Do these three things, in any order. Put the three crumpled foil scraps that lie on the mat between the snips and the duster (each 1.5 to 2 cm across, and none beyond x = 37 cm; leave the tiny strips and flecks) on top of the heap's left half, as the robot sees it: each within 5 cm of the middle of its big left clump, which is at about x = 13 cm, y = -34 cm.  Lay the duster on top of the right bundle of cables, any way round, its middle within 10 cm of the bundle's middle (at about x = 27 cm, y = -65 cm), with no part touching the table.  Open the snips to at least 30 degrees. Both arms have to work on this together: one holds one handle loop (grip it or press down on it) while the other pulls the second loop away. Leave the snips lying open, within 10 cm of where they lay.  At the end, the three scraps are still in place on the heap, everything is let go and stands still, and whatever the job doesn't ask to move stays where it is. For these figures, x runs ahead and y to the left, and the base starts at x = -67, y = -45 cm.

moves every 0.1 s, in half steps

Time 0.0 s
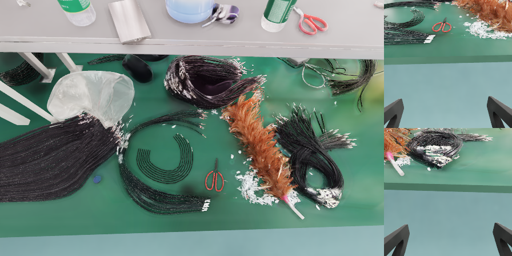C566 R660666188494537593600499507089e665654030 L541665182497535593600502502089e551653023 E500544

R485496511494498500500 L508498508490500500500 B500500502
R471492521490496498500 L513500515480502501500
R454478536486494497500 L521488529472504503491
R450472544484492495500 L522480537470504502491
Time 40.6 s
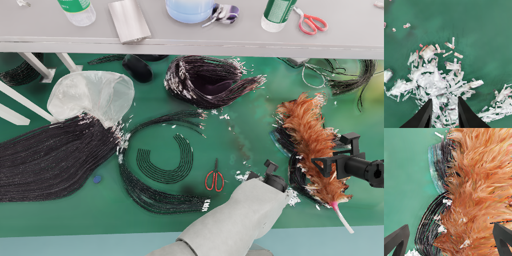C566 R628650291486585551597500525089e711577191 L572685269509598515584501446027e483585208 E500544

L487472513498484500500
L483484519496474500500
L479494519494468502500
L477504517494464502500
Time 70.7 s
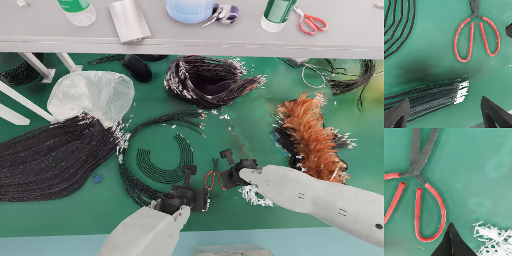C566 R549684276497600507594500535000e638588224 L513670260531593522595472486074e438564173 E500544

R499492486501522522500 L539522530492508492490
R499502478499524524500 L538522532492508492490
R503510472497522522500 L539524530492506492490
R501508472499522522500 L539526530492506492490
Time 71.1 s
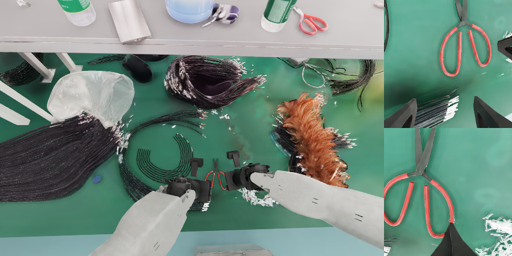C566 R548684273482598509597516520000e646592221 L520675266538591515592465484058e444569181 E500544

R497502476501524524500 L539524530492508492490
R499500486499514514500 L523514519494506496490
R503502486497512512500e522522471 L519512517496504498490
R503500490499514514500e522524469 L519514515496504496490
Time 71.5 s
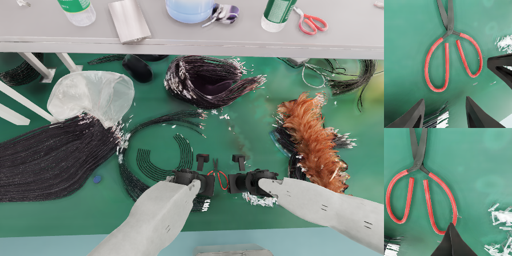C566 R547683271472595512596527509000e652595216 L525678269542590510590460482042e450573186 E500544

R497498486501516516500 L513520517496504498490
R503508482500508506500 L513510511498502498490e515498523
R505506488500506506500 L510508507500502498490e511496517
R500496496500508508500 L506506508502500498490
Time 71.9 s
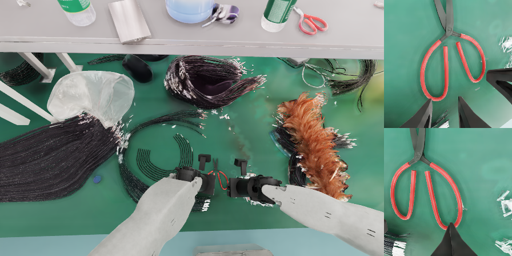C566 R546685268466593514594534503000e655599212 L528682269544590506589458481026e453574190 E500544

R500492500500508508500 L501508512502500500490
R502496498500508506500 L500512506500500500490
R502500492500508506500e509514476 L502512504500500500490
R499500488500508508500e509518472 L506512502500500500492
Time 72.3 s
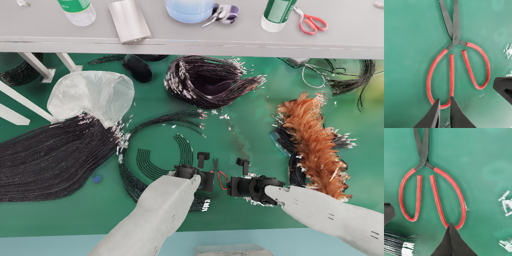C566 R545684269462591516592539498000e656600210 L527684272544590507589458481009e454575191 E500544

R499502490500504506500 L504508502500500500495
R502502492 L502506500500500500495
R504498500
R504496502
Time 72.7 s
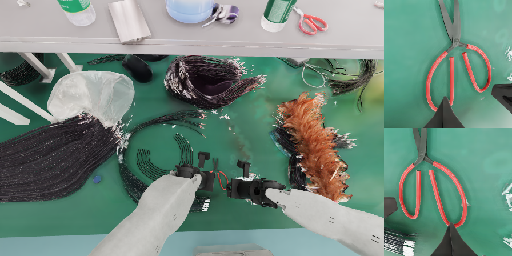C566 R545685267461590516591540496000e656602207 L527685272544590507589458481000e455575191 E500544

R502494502
R502494502
R502496502
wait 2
R504502500 L498506500
R508508500500502502500 L500514500
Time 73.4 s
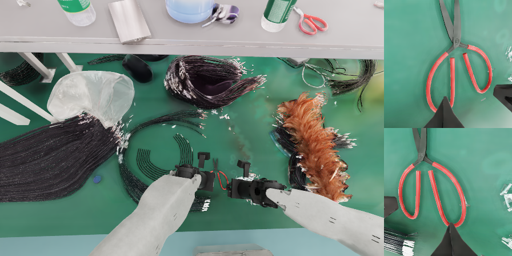C566 R545684267460590517591541497000e657602207 L527686272544590508589458481000e455576191 E500544

R508508500 L498518498
R510510499500500502500 L502514496500502500500
R506512498 L502512498
R504516500 L500512502
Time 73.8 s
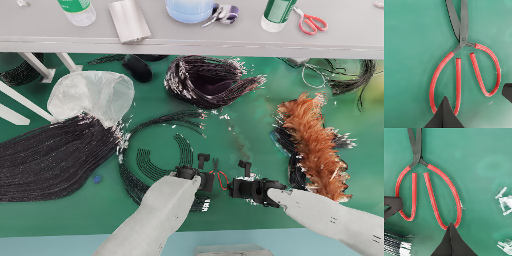C566 R547686268459590517591542497000e658602207 L527689272544590507589458480000e457577192 E500544

R502512500 L500510502
R500510496e493510488 L500508498
R498506494e495508488
R494506492
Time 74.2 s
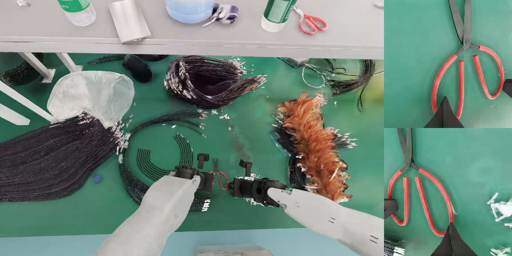C566 R548688268459590517591542496000e657603205 L527690272544589507589458481000e457577192 E500544

R496502494
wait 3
R498500498
R498504498
hold
hold
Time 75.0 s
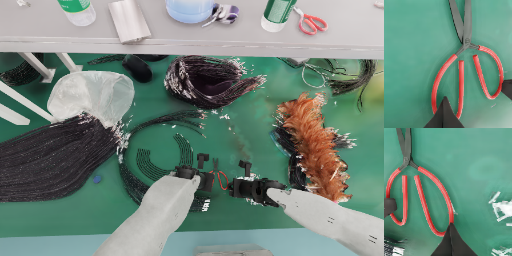C566 R548688268459590517591542496000e657603205 L527690272544589507589458481000e457577192 E500544

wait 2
L488500505
L475498511
L475498511
L471500515
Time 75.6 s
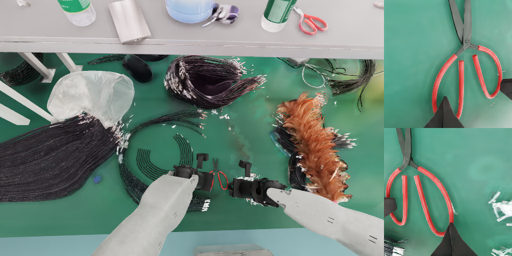C566 R548688268459590517591542496000e657603205 L527690272547588506587455480000e458577192 E500544

L469502516
L467504520502500506500
L467504524504498508500
L465502524504498508500
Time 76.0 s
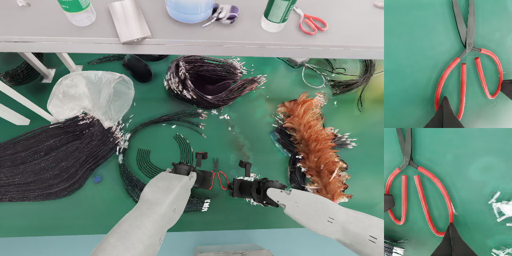C566 R548688268459590517591542496000e657603205 L526690274548588504586454480000e459577194 E500544

L467504524504498508500
L467504526504498508500
L469500524504498508500
L471500519504498508500
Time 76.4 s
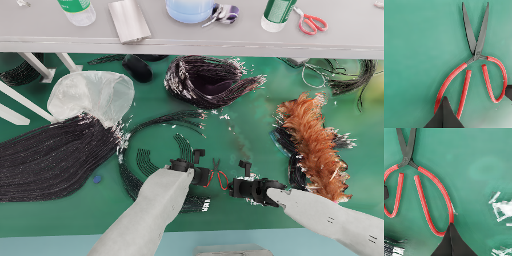C566 R548688268459590517591542496000e657603205 L524690277547588505587455481000e459577195 E500544

L475500515504500508500
L480502509504500506500
L484502505
L484502507
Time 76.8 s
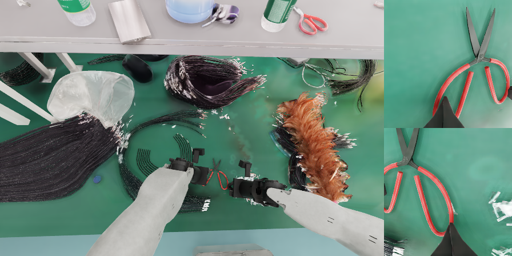C566 R548688268459590517591542496000e657603205 L523690277546588505587455480000e459577195 E500544

L500500500500500500500
hold
L496500502
L492498504
L492498504
L492498504
L492498504
L494498504
L494498502
L496498502
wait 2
R500488500 L506486496500502498500
R502474500 L514472493498502496500
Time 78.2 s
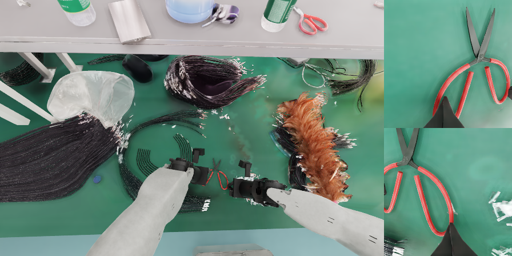C566 R547688267460590517591541497000e658603205 L523690277546589506587456479000e459576195 E500544

R506456496 L505452488496502494500
R507446488 L493436488496500494500
R523438483504502496520 L467424484504494502524
R533432476510502491520 L451416479512490507524
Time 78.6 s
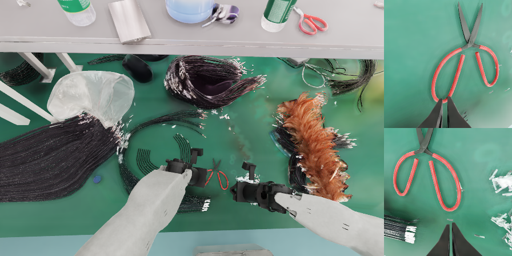C566 R549678263462591518592539497010e663602205 L519680274543590508589459480013e452571190 E500544

R534432464515500487540 L444424469514488509540
R536438462517500483537 L440436467515484515536
R538446458517500479540 L446442465517484515540
R536446456519500479540 L456440464517486513540
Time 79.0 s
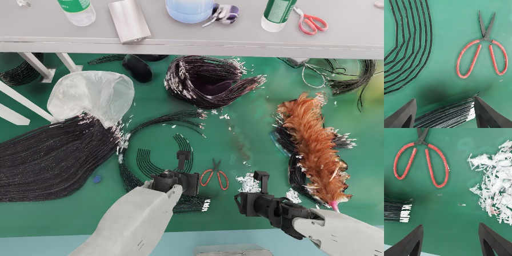C566 R556667255473592527596528501066e671599205 L505668271529592525595474486069e440563178 E500544

R519464475513500489531 L475464471508492504528
R518472501508500494515e519434563 L499484482500498498513
R515470519508502496500e514454539 L512494495
R509478521506502498500 L516494497498502494500
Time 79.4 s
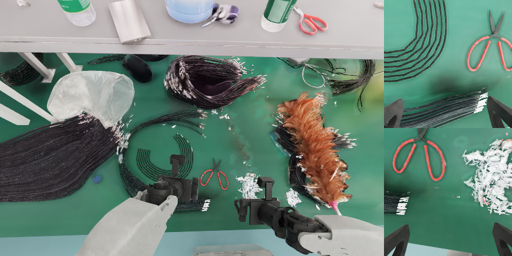C566 R557663254476592532597524503088e674590213 L501665268525593528597477488089e436560173 E500544

R502492508 L516494497498502494500
R502502496 L514494495
L510494497
L506496498
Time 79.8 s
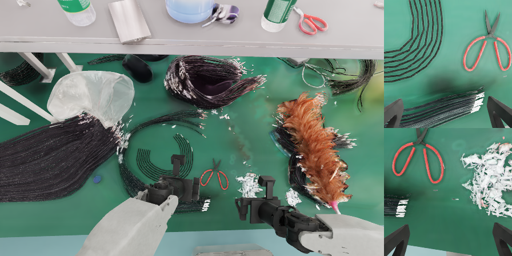C566 R558664254477592532597523503088e674589214 L502665268527592528596476488089e436560173 E500544

L504498498
hold
hold
hold
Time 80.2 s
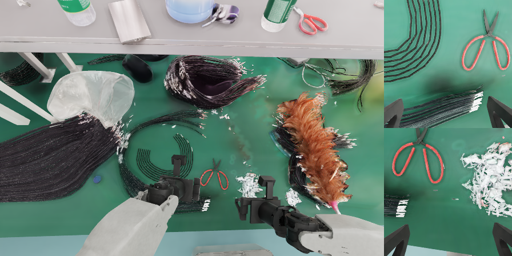C566 R558664254477592532597523503088e674589214 L503665267527592528596475488089e436560173 E500544

hold
hold
hold
hold
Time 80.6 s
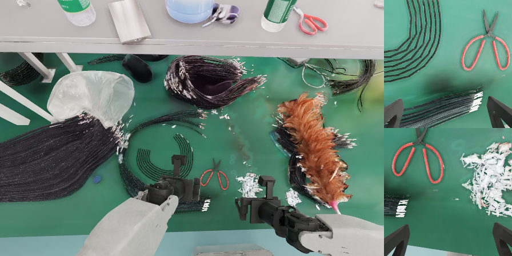C566 R558664254477592532597523502088e674589214 L503665267527592528596475488089e436560173 E500544

hold
hold
hold
hold
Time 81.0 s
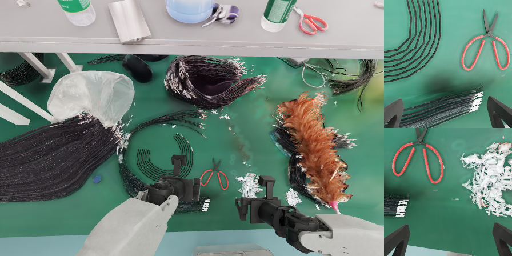C566 R558664254477592532597523502088e674589214 L503665267527592528596475488089e436560173 E500544

hold
hold
hold
hold
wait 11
done
